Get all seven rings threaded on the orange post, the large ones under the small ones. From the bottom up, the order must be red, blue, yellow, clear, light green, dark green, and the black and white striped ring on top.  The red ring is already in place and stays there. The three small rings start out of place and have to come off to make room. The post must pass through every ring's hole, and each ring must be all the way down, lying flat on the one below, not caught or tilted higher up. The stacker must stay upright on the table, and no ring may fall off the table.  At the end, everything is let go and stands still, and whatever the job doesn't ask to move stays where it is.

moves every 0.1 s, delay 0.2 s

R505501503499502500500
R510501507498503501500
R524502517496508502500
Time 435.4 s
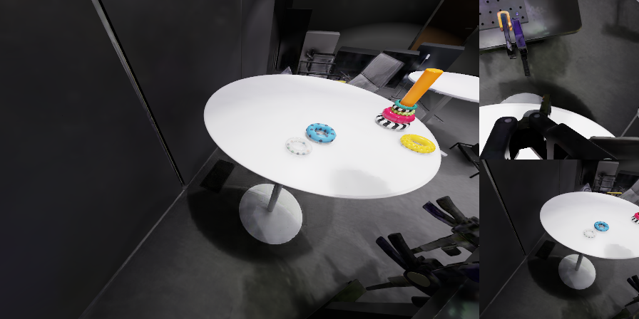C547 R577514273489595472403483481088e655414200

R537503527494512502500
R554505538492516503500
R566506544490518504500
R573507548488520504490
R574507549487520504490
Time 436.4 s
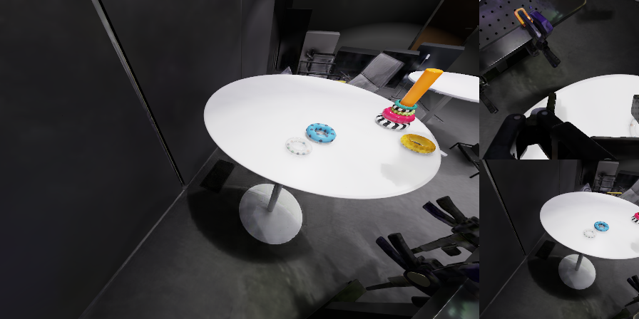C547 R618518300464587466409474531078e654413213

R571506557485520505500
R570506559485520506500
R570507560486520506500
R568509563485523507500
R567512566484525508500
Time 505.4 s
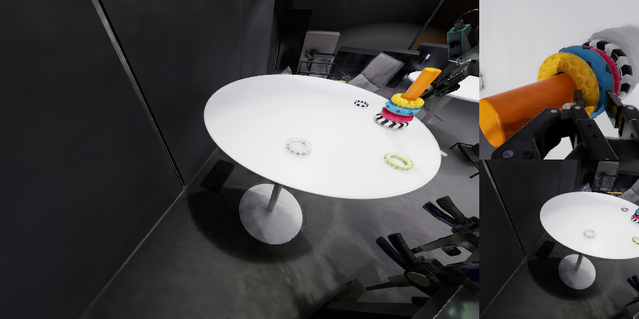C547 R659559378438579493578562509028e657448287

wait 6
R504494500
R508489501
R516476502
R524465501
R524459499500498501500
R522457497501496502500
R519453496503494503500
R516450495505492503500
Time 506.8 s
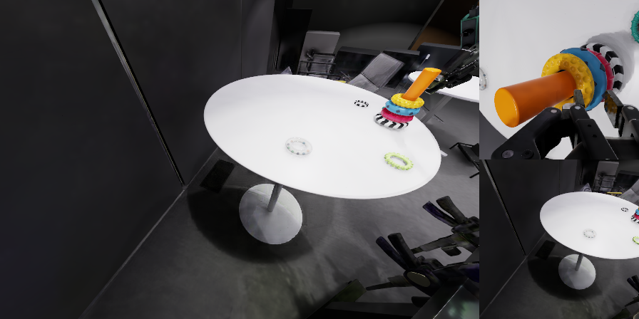C547 R665549380439579495578561511028e658446285

R509437491508489504500
R503426488510486504500
R486425481512484504540
R471430475513483505540
R448448466516481506540
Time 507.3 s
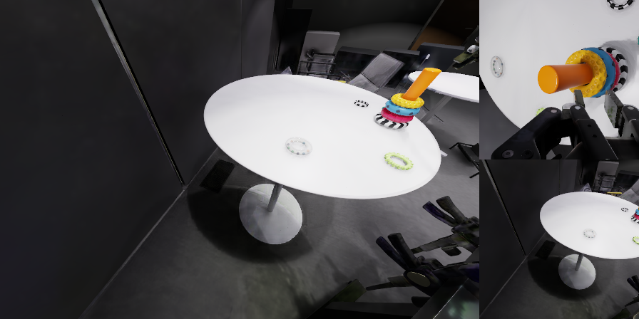C547 R668527380436576498573562529031e660439279

R430465459518478506540
R418482454517480506539
R413493453516483505529
R412499452514486505520
R413500453514487505511
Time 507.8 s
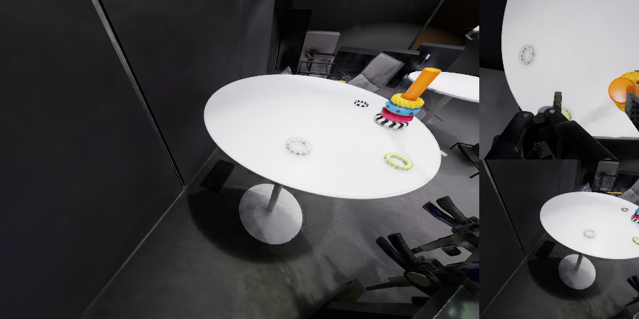C547 R641512370431572497556556561081e653425264

R415500453514488506500
R417499454514489506500
R419499455514489505500
R420500456514489505500
R420506458515487505500
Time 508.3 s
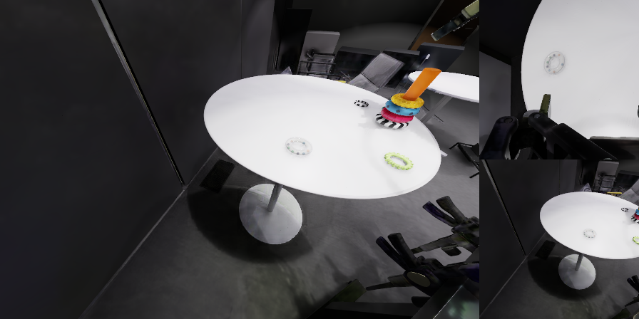C547 R607513357427568496540547579088e646418251

R421512460516485506500
R426527463517485506500
R431539467517485506500
R441555473516486506500
R449567479515486505500
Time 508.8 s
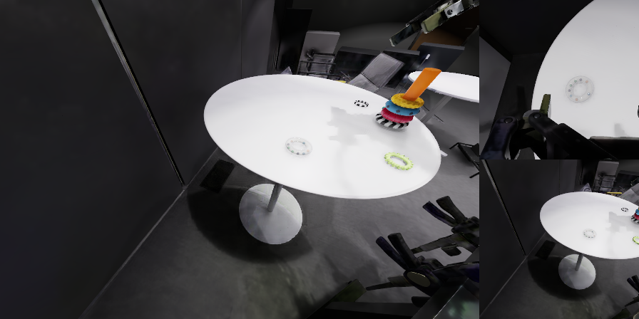C547 R578518345423564496522532592088e641416246

R460580488514487505500
R468589494513487505500
R475594499513487505500
R479596504513487504500
R481588508512489504500
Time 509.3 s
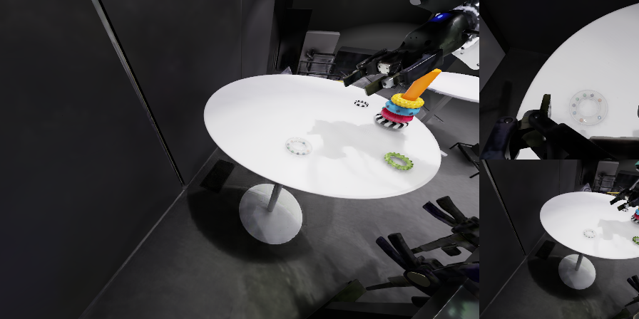C547 R563544336420560493503515599088e634422257

R481580510511490504500
R484560510508493503500
R486544511506495503500
R490525511504498502500
R493513510
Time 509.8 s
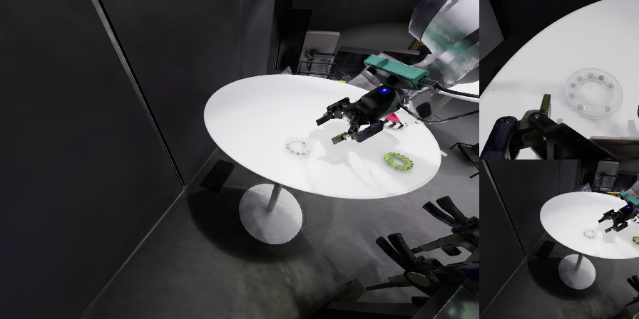C547 R558572336419558490489502599088e628435274

R495506508
R497503506
R497503505
R498504504
R498505503
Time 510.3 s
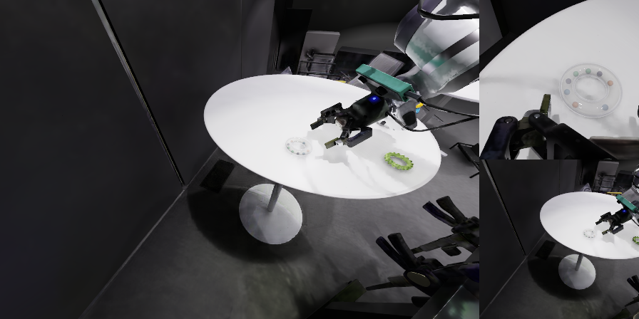C547 R557573337419558490488500599088e627438277

R499505502
R499504501
R500502501
hold
hold
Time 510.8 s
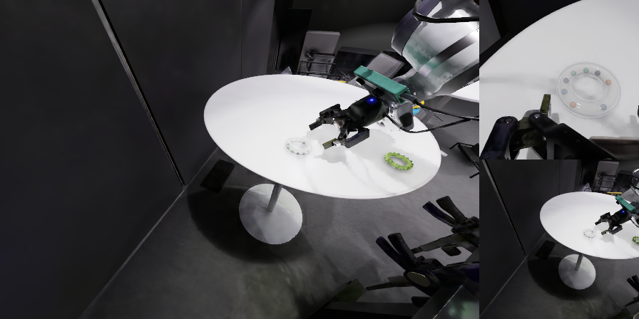C547 R556574338419557491489500599088e627439278

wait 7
R497503500
R493508500
R487516500
R482523500
R480524500
R480522501
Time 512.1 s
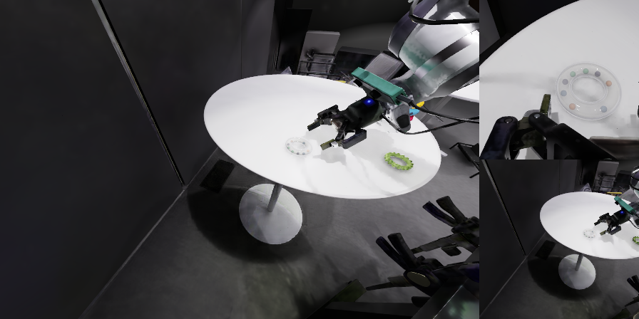C547 R554576338418557491489500599088e626441279

R482517501
R483512502
R484509502
R485507501
R489505501
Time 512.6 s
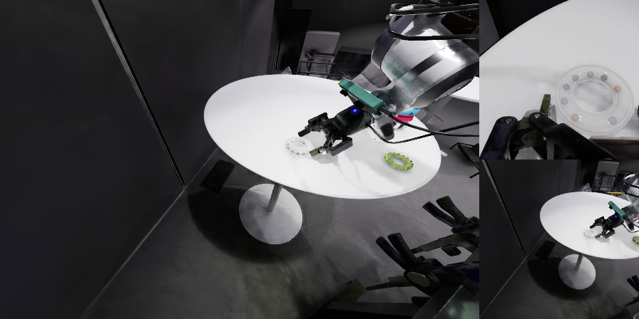C547 R548581337418557491489500599088e624445282

R493505501
R496504501
R497504501
R497504501
R497504501
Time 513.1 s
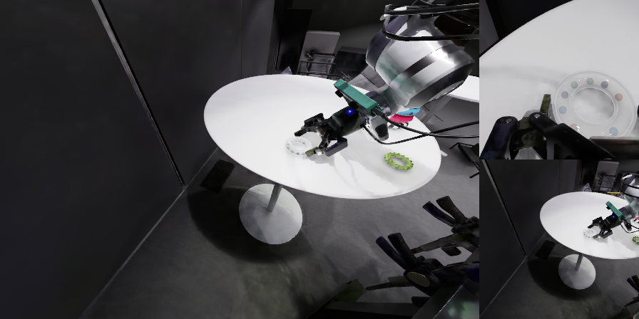C547 R546582337418557491489500599088e622446282

R497504501500500499472
R498503500500500499472
R499502500500500499475
R501502500499500499476
R502502500499500500476
R502502500
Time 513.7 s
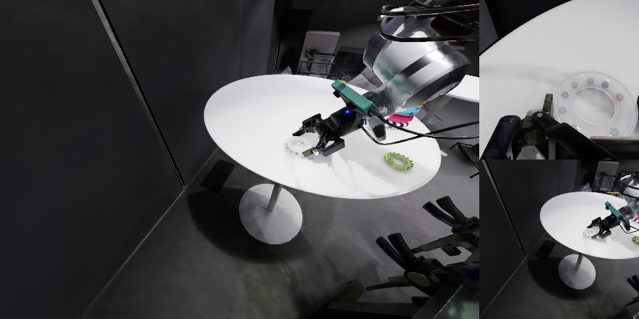C547 R545582338419557491489499599084e622447282

R502502500
R502502500
R502502500
R502502500
R502502500
R502502499
R501502499
R501502499
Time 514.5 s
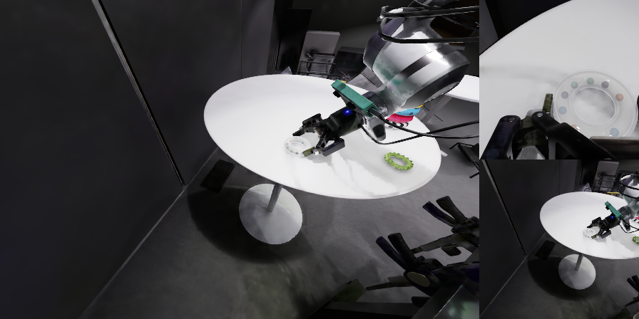C547 R545582338418557491489500599084e622446282

R501502499
R501502499
R501502499
R501502499
R501502499
R501502499
R501502499
R501502499
R501496499
R502489499
R510477500
R519466502
R537452504
R550439504
R563428503
R570423501
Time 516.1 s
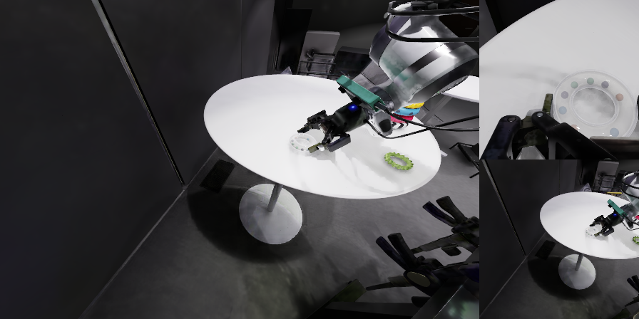C547 R556576342420559491489500599084e626442279

R573422499
R572423497
R570425495
R568427495
R567429497
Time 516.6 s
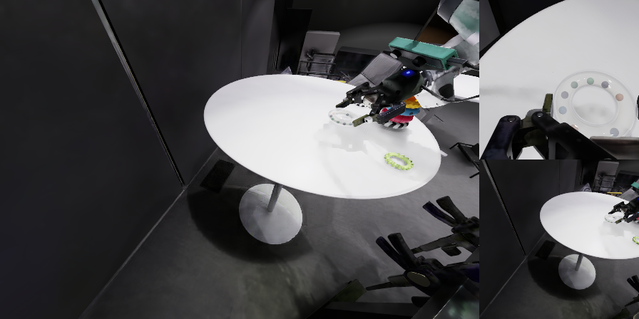C547 R585555348419559491490500599084e638431271

R568432500
R569438506
R569443514
R569453524
R569461531
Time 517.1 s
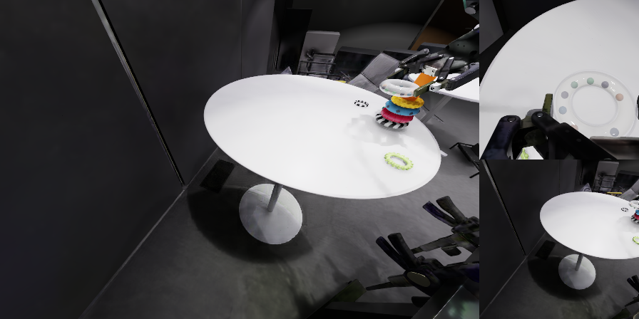C547 R614537353419558492491500600084e648426266

R567474540
R566486548499497501490
R557496549499496501490
R549502548499496501490
R533502538499496502490
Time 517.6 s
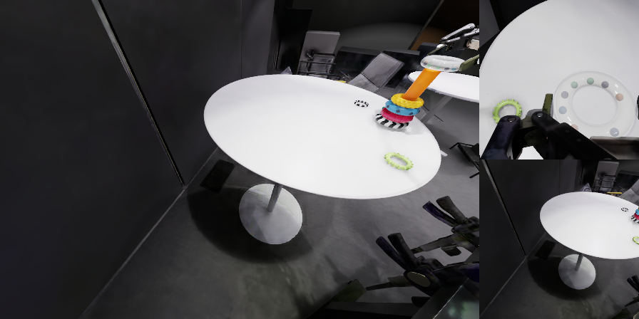C547 R639530366419559494492499600084e655431272

R522499529499496502490
R511493518499496502490
R504487510500497502490
R500483505500497502490
R499481502
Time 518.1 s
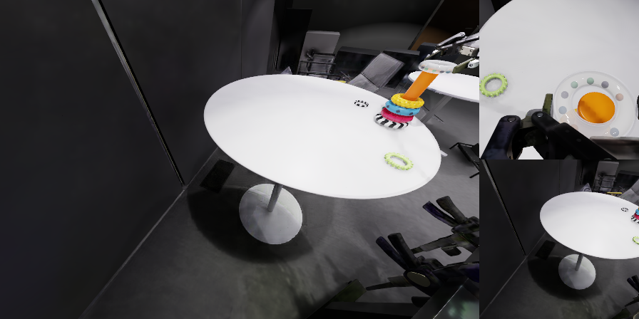C547 R648536376419559492490501600084e660442282

R499481500
R500482499
R500485499
R499490499
R498494499
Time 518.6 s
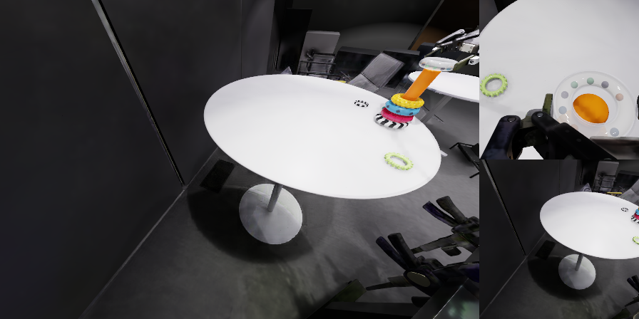C547 R649533377419558490488501599084e661443283

R498497498
R498498498
R498498498
R499498498
R499499498
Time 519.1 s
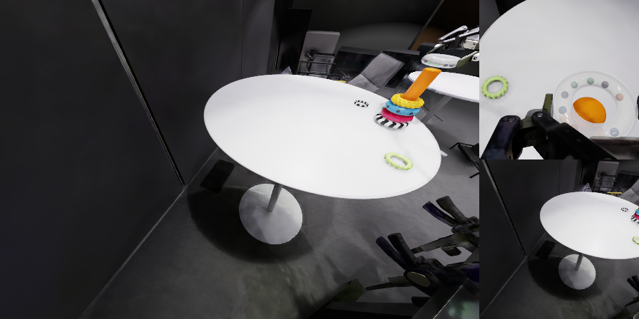C547 R648531377419557490488500599084e662443283

hold
R500501498
R500501498
hold
hold
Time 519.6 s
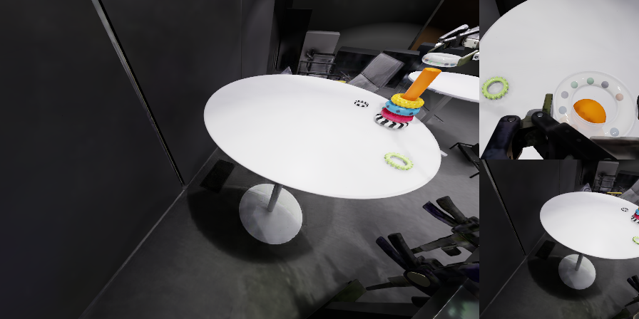C547 R648531376419557490488500599084e662443283

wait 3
R500504502
R500508502
R500513502
R500518502
R500521503
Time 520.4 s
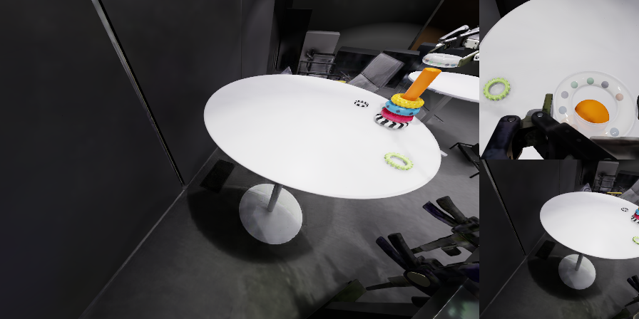C547 R648532375418557490488501599084e662443282

R500524504
R500531506
R500537506
R500544507
R501550506
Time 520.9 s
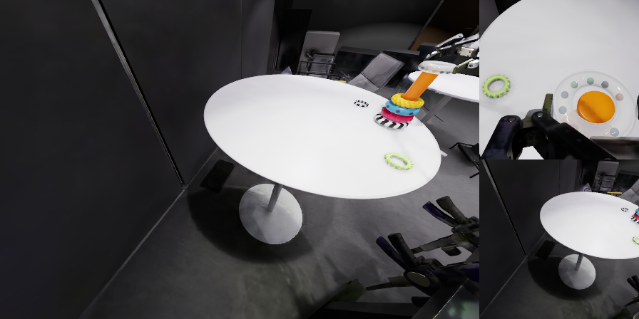C547 R648539375419558490489502599084e662445284

R501546506
R501541507
R500532508503500501490
R500525509503500501490
R500516510503500502490
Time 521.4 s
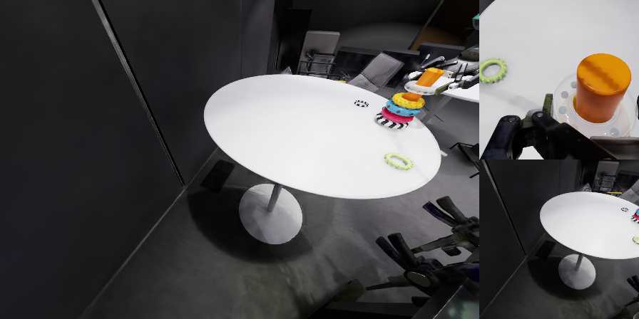C547 R648552374420558489488503599084e662449287

R500511510504500502490
R501508510504500502490
R501507510504500502490
R500506510503500502514
R500506510503500502500
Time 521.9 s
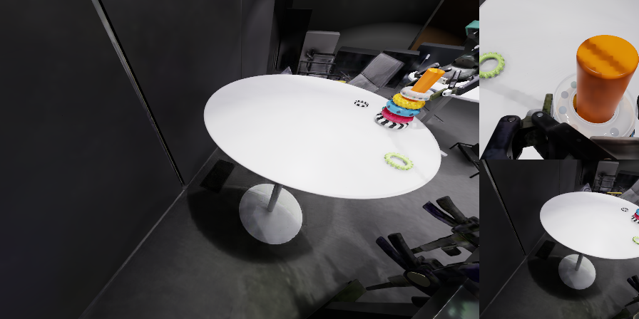C547 R648555374420558489488503599084e662451288

R501506509
R501505507
R501504504
R500501502
hold
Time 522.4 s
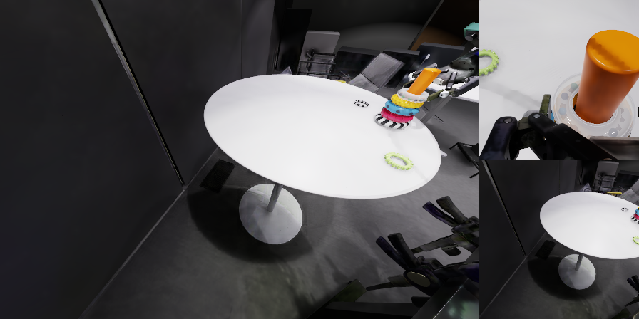C547 R648556376419557491489500599088e663453289

R499498500
R499498499
R499498498
R500499498
R500499498
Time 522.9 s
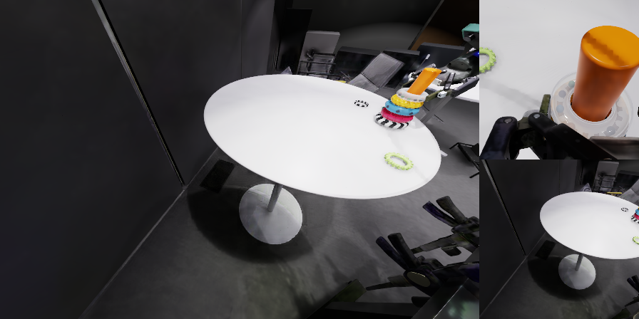C547 R648556376419557490488500599088e664454289

R500499498
R500499498
R500499498
R500499498
R500499498
R500499498
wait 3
R506497499
R511495500
R526489501
R539484502
R543485495
R542488488
R530495482
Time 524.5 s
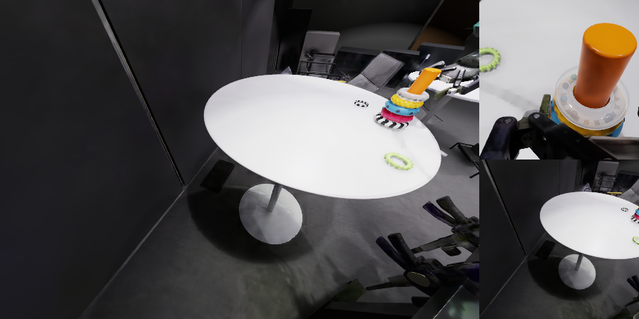C547 R657552376418556492489499599088e666453289

R520498479
R515500465501497498500
R514500451501497498500
R507503432501498498492
R501505419502499499492
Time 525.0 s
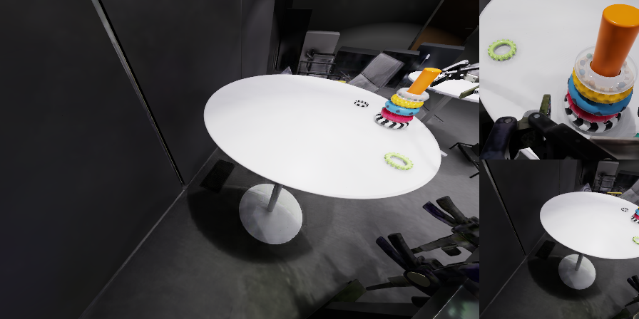C547 R667552366418556490489502599087e670449285

R480513417502499498494
R463521419503499498500
R443528429503499497500
R430532439503499496500
R422533451503499496500
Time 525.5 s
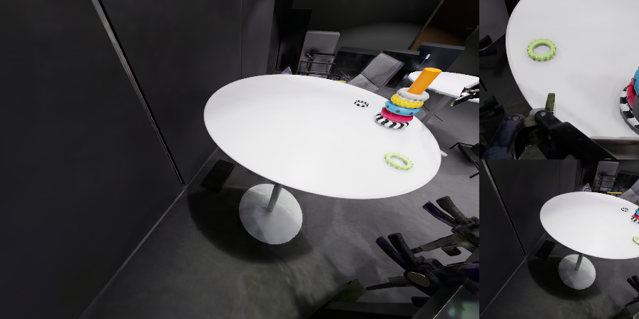C547 R659559340417555489489503599080e665439278

R420533458503499496500
R430530465503500497500
R440527469504500497500
R459519477504501497500
R474513484504501497500
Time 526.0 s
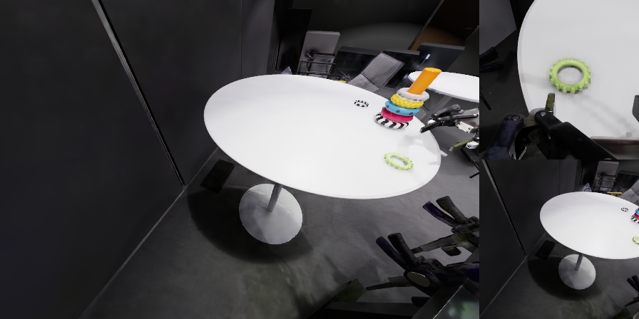C547 R632571328417555488488503599080e657434276

R489505491504501497500
R497501496504500497500
R501499498504500497500
R501499499503500497500
R501500499503500497500
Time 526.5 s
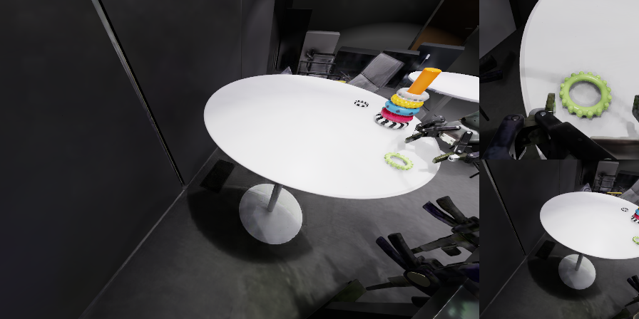C547 R626574324417555489488503599080e654434276

R501501498503500497500
R500500498503500498500
hold
hold
hold
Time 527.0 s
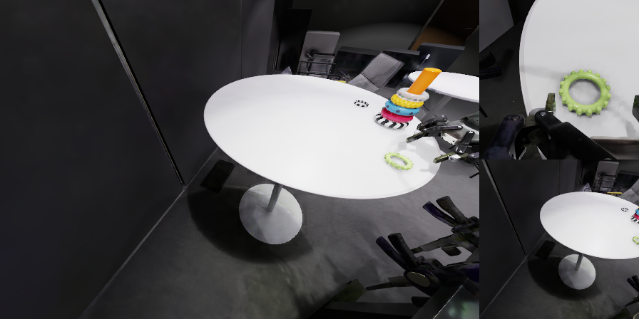C547 R626574324419557490488500599080e654433275

hold
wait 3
R497505500
R493509500
R487516499
R483522498
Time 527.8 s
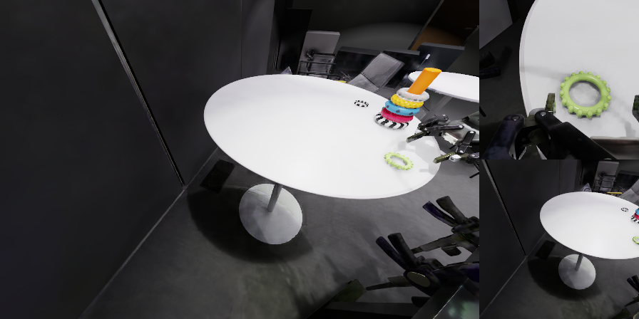C547 R625574324419557491489499599080e653433274

R482524497
R484524497
R487520498
R490517499
R492514501
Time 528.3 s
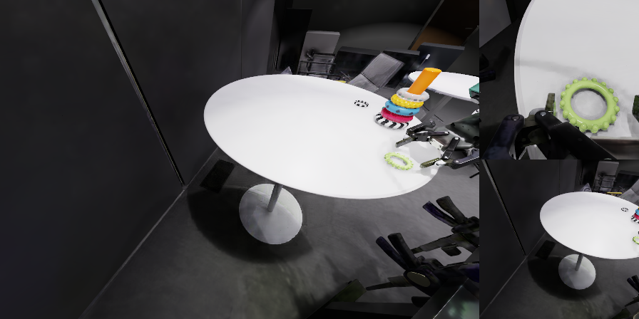C547 R618580322419558491489500599080e651434276

R492512501
R495510502
R497509502
R499508502
R500507502
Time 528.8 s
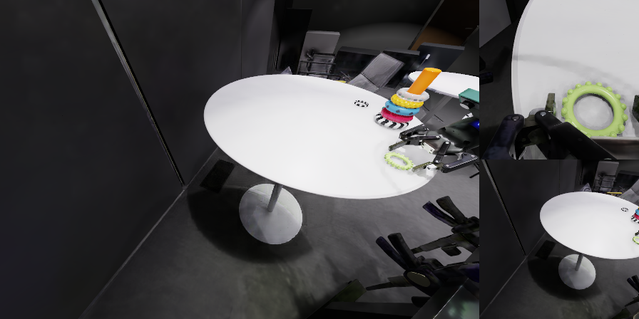C547 R616581322419558491489500599080e650436278

R500507502
R500507502
R500505503499500500465
R500503503500500500465
R499501502500500500468
